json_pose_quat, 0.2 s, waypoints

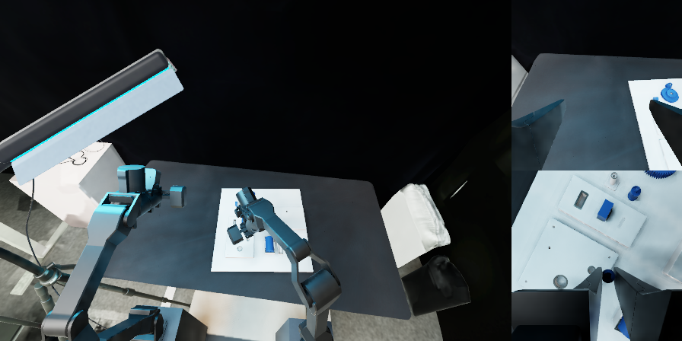R 335 -29 74, 22 14 -97, 55 -84 0, 9. L 352 253 287, 78 1 -63, 2 -100 0, 86. Camera -44 -67 861, 66 4 -75, 7 -100 1
{"right": {"position": [0.335, -0.029, 0.074], "rotation": [0.037, -0.950, -0.283, -0.126], "gripper": 0.009}, "left": {"position": [0.352, 0.253, 0.287], "rotation": [0.002, -0.902, -0.008, -0.433], "gripper": 0.086}}

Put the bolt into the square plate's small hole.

{"right": {"position": [0.332, -0.026, 0.068], "rotation": [0.034, -0.949, -0.289, -0.122], "gripper": 0.000}, "left": {"rotation": [0.003, -0.901, -0.008, -0.433]}}
